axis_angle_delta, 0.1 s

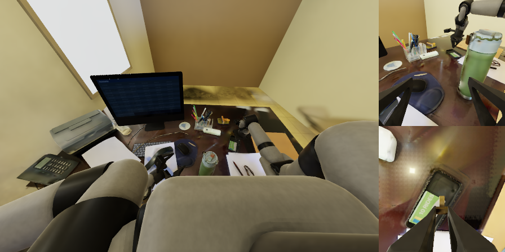R 540 -306 64, 27 -6 -96, 10 -99 9, 19. L 308 112 179, 67 -74 -11, -74 -67 1, 89. Base. Camera 62 60 683, 70 -1 -72, -1 -100 1

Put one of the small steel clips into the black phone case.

right position: 0.2 -0.2 -0.3; rotation: -0.91 -0.41 0.04 0.4; gripper: 0.6
left position: 0.0 0.0 0.0; rotation: 0.03 0.65 -0.76 0.1; gripper: 9.0
base: 0.0 0.0 0.0
